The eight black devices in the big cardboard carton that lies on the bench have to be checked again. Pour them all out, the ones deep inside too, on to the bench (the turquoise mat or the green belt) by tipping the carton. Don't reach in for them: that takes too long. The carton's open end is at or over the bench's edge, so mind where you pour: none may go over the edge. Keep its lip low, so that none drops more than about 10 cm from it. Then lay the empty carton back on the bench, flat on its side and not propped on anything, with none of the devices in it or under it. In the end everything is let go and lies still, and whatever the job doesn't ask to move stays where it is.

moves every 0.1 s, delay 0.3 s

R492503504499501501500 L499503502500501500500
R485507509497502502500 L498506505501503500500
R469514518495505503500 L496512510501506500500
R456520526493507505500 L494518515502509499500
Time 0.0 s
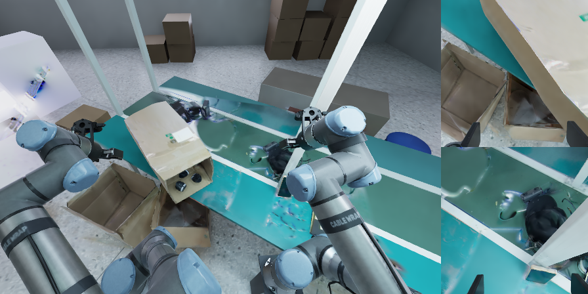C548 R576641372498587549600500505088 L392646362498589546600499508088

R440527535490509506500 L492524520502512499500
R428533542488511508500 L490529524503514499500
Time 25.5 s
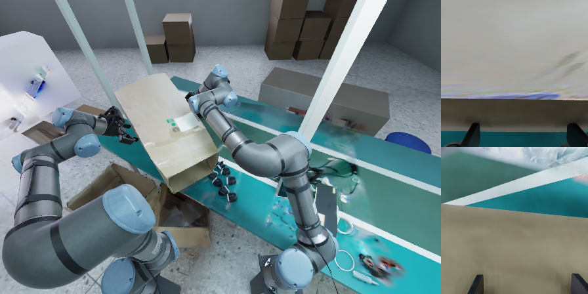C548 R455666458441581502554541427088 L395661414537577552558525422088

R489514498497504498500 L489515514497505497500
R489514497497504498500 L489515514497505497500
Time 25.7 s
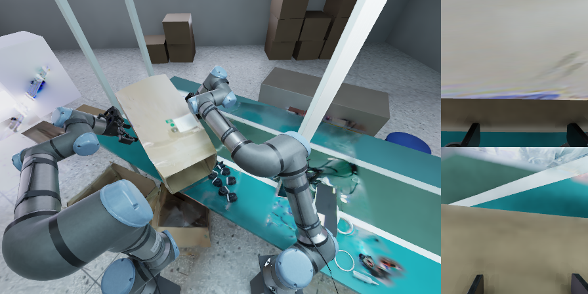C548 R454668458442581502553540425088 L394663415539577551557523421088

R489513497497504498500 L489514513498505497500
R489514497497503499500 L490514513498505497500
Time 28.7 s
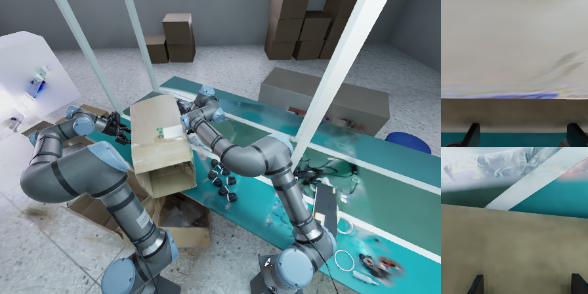C548 R445700461450587500534519408088 L375694437557579523535502406088

R491507497 L500510506
R492506497 L500509506
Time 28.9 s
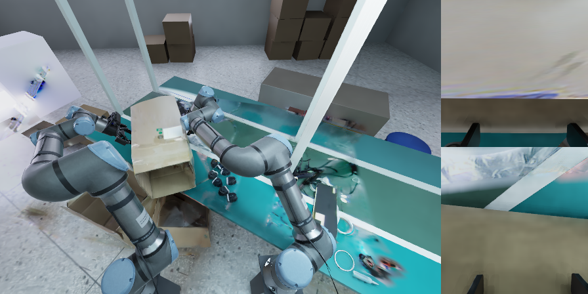C548 R445701461451587500533518407088 L375695438557579522534502406088

R492506497499501501500 L501509505499502499500
R492506496 L501508505
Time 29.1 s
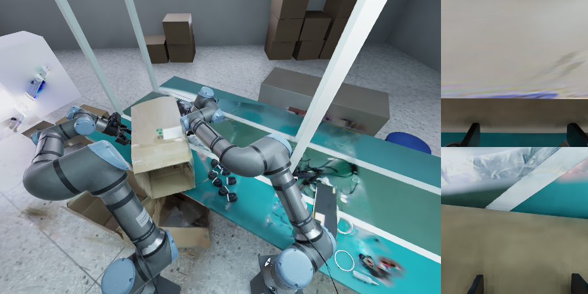C548 R445703462451587500532518407088 L374697439557579521534501406088

R492505496 L501507505
R492505496 L502506504
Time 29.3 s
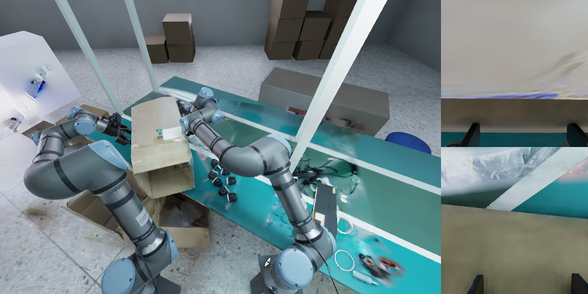C548 R445703462451587500532518407088 L374698439557579521533501406088

R492504496499500500500 L502505504
R492503496 L502505503499501499500
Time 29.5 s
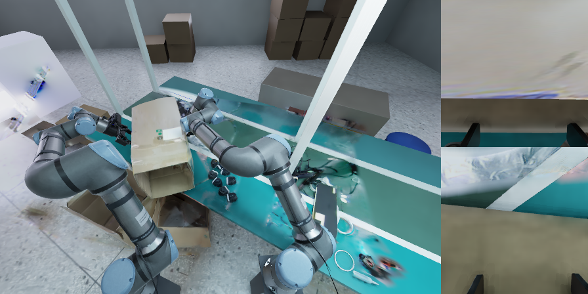C548 R444705462451587500531517407088 L373699440558579520532500405088

R493503496 L502505503
R493501496 L503504503
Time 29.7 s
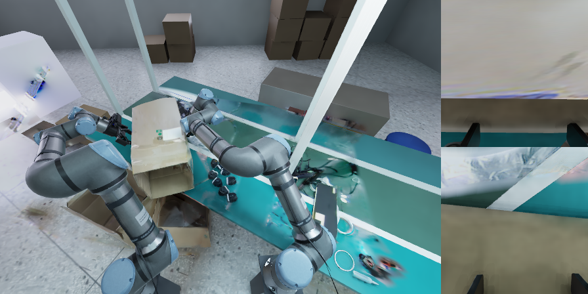C548 R444705462451587500531517406088 L373700440558579520532500405088

R493501496 L503504503
R493501496 L503504503500501499500
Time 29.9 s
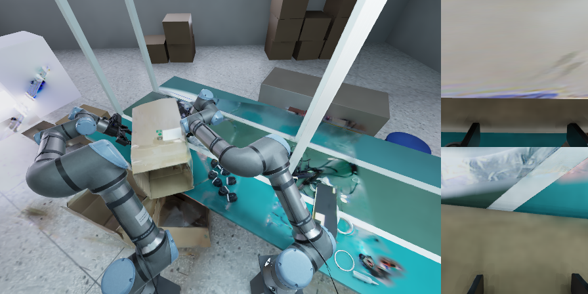C548 R444706462451587500530517406088 L373700440558579520532500405088

R493502496499500501500 L503504503
R493502496 L502504503
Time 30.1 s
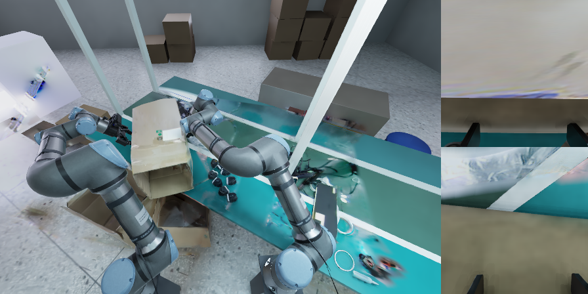C548 R444706462451587500530517406088 L373701441558579519532499405088

R493502496 L502503503
R493502496 L502503503500501499500
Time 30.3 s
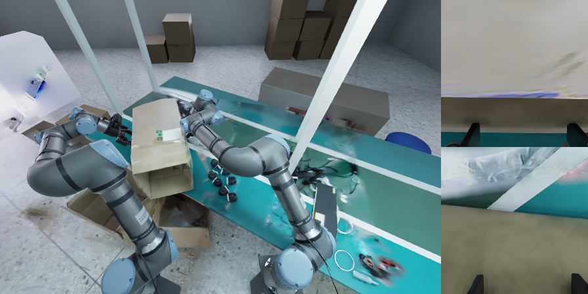C548 R444707462451587500530516406088 L373701441558579519532499405088

R493502496 L502503503
R493502496 L503503503
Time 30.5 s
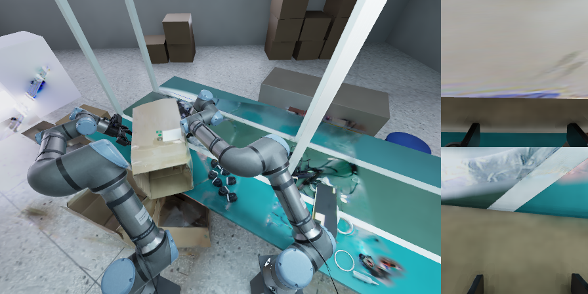C548 R444707462451587500530516406088 L373702441558579519531499405088

R493502496499500500500 L503503503
R493501495 L503502503
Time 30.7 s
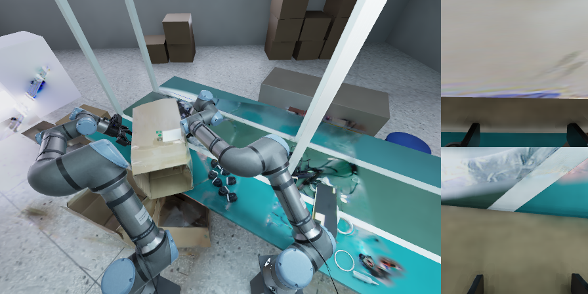C548 R444707462451587500530516406088 L372702441558579519531499405088

R493500495 L503502502
R494500495 L504501502
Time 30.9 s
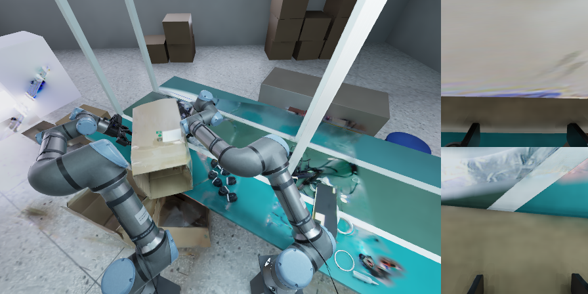C548 R444708462451587500529516406088 L372702441559579518531499405088

R494500495 L504501502
R494500495 L504501502
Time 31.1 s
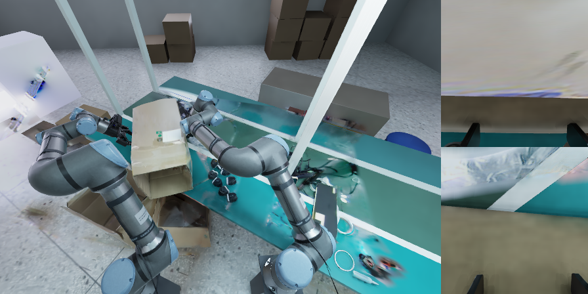C548 R444708462451587500529516406088 L372702441559579518531499405088

R494500495 L504501502
R494500495 L504501502
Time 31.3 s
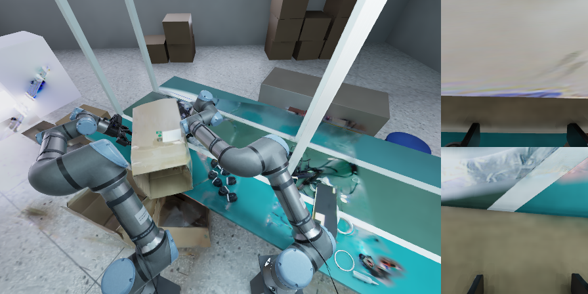C548 R443708462451587500529516406088 L372703442559579518531499405088

R494500495 L504501502
R494500495 L504501502
R494500495 L504501502
R494500495 L504501502
R494500495 L504501502
R500499497 L498500499
R506498498 L492499497
R519495499 L482495490
R532491499 L471491482
R546483494 L465484469
R554476488 L463477459
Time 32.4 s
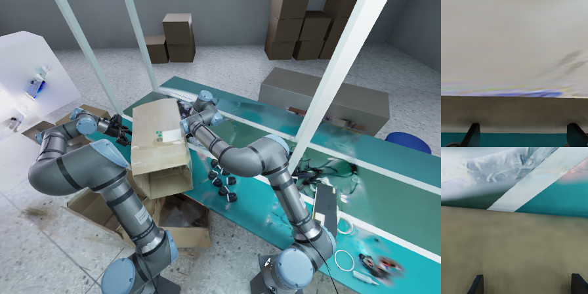C548 R444708462451587499529516406088 L372702441559579518531499405088

R554470476 L470469450
R552465467 L477465443
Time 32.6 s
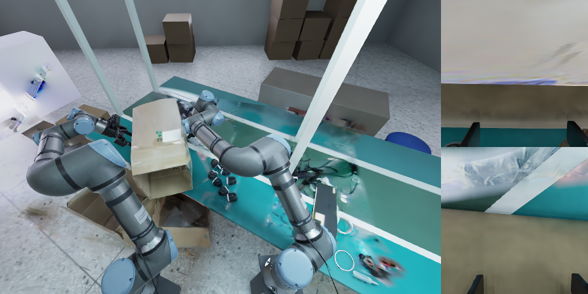C548 R448707462451587499529515406088 L368702439560578518530499405088

R546462458 L487463439
R542460452 L495461437
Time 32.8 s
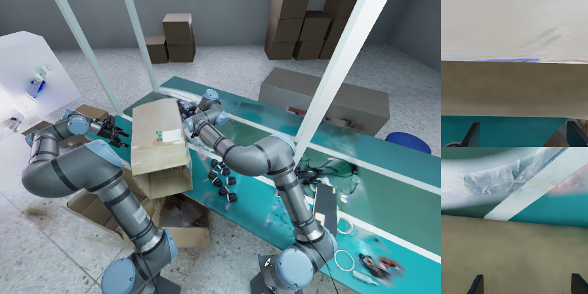C548 R453705460451587499530515406088 L364699436559578518530499405088

R535462451 L502463440
R529464452 L506465444
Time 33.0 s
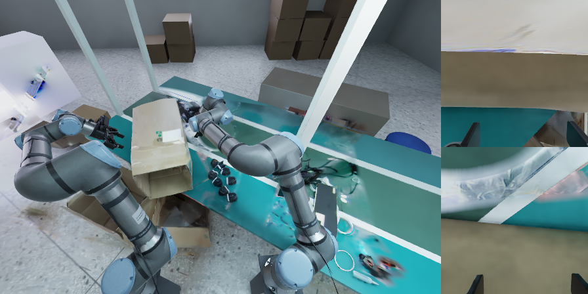C548 R459702457451587499530515406088 L361695429559578518531499405088

R523469457 L508470452
R518473462 L509475459
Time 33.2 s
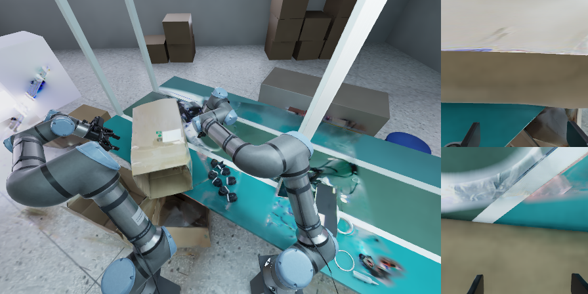C548 R464697451451587499530515406088 L360691422559578518531499405088

R512479470 L508480468
R509483476 L506485475
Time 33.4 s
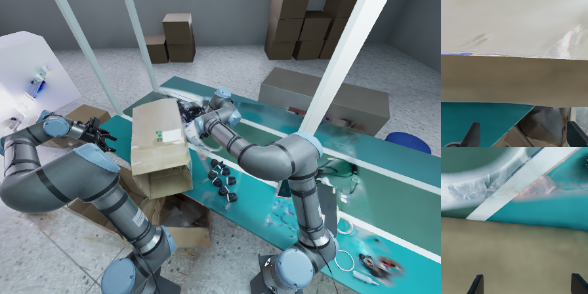C548 R468693445451587499529515406088 L360687415559578518531499405088

R505488484 L504490483
R503492490 L503494489
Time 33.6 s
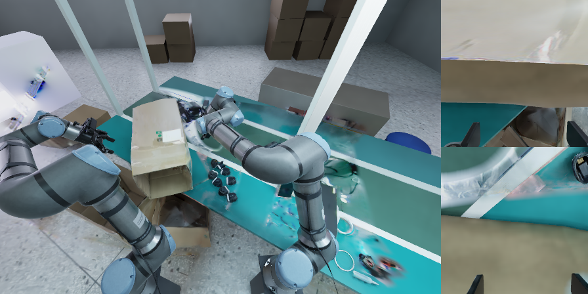C548 R470690441451587499529515406088 L361683410559578518531499405088

R501495494 L501497494
R501496497 L501498496
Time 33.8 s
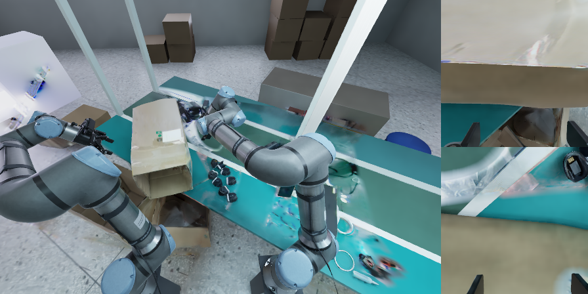C548 R471688438451587499530515406088 L362681407559578518531499405088

R500497498 L500499498
R500498499
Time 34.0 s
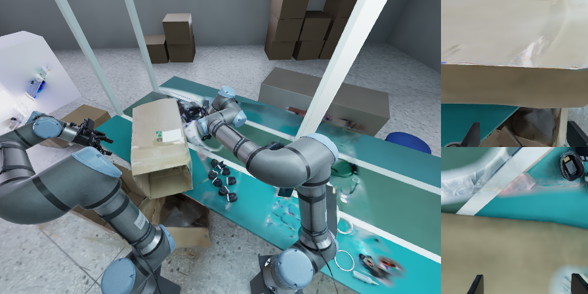C548 R472687436451587499530515406088 L362681406559578518531499405088

hold
hold
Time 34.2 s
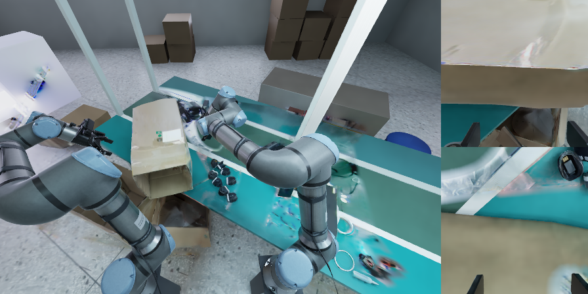C548 R472687436451587499530515406088 L362680405559578518531499405088

hold
hold
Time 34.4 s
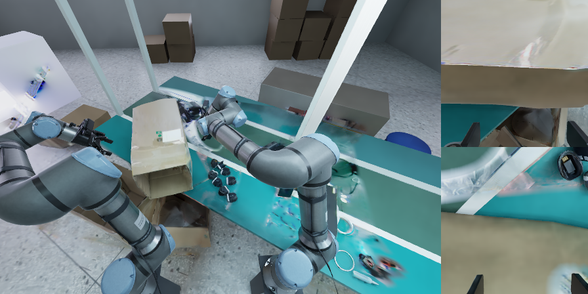C548 R472686436451587499530515406088 L362680405559578518531499405088

hold
hold
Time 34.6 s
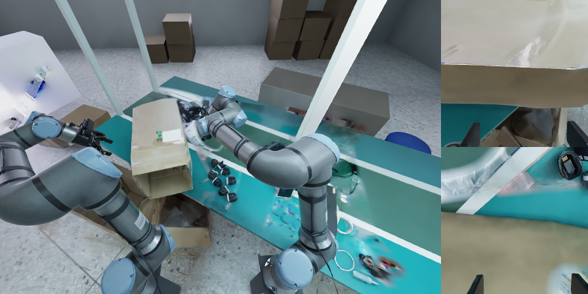C548 R472686436451587499530516406088 L362680405559578518531499405088

hold
hold
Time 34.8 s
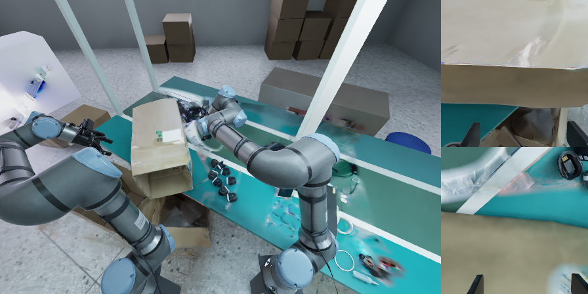C548 R472686436451587499530516406088 L362680405559578518531499405088

hold
hold
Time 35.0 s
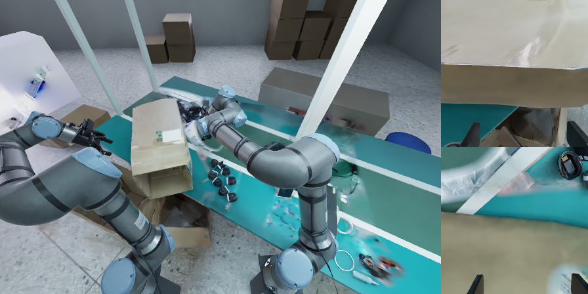C548 R472686436451587499530516406088 L362680405559579518531499405088

hold
hold
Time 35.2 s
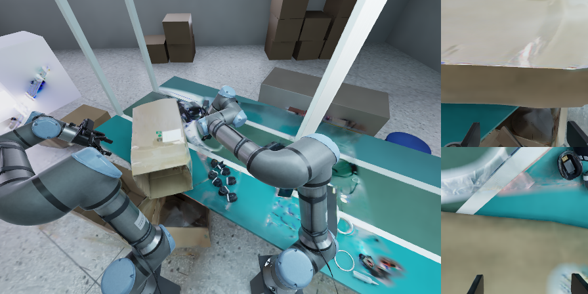C548 R472686436451587499530516406088 L362680405559579518531499405088

hold
hold
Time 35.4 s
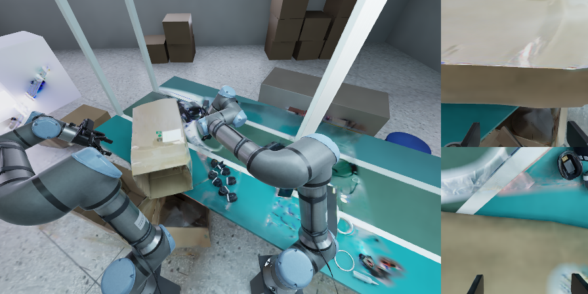C548 R472686436451587499530516406088 L362680405559579518531499405088

hold
hold
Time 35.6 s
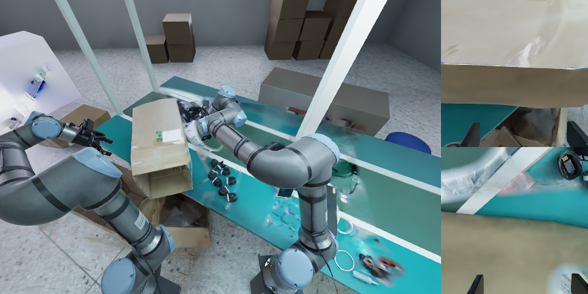C548 R472686436451587499530516406088 L362680405559579518531499405088

done
